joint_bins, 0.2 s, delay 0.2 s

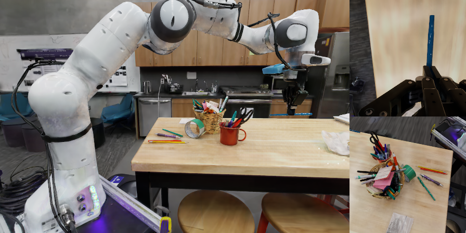R joints -31 44 -10 -58 6 101 18, 597 -460 156, -5 -1 -100, 84 53 -5, 7. Camera -191 -515 323, 76 59 -26, 61 -79 -1

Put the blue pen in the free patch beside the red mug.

132 133 129 124 129 137 130 0
